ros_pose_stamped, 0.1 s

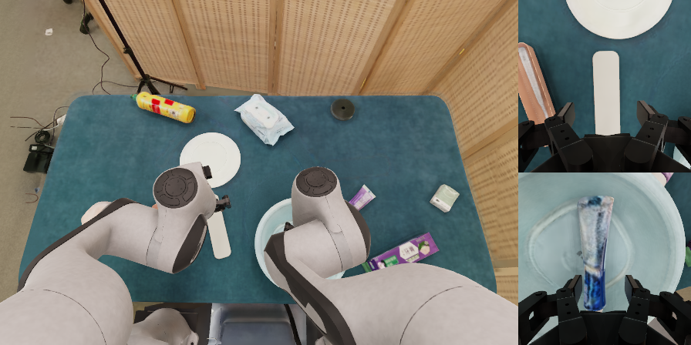R 248 -135 102, -20 -12 -97, -22 -96 17, 50. L 323 148 122, 12 4 -99, 30 -95 -1, 71. Camera 148 -10 871, 37 3 -93, 4 -100 -1
right_pose: {position: {x: 0.2483, y: -0.1353, z: 0.1023}, orientation: {x: 0.986, y: -0.118, z: -0.091, w: 0.073}}
right_gripper: {position: 0.0496}
left_pose: {position: {x: 0.3227, y: 0.1478, z: 0.1222}, orientation: {x: -0.986, y: -0.153, z: -0.062, w: 0.013}}
left_gripper: {position: 0.0714}

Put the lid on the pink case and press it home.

right_pose: {position: {x: 0.2694, y: -0.1658, z: 0.1518}, orientation: {x: 0.980, y: -0.182, z: -0.059, w: 0.046}}
right_gripper: {position: 0.0753}
left_pose: {position: {x: 0.3223, y: 0.1438, z: 0.1219}, orientation: {x: -0.986, y: -0.156, z: -0.058, w: 0.011}}
left_gripper: {position: 0.0715}
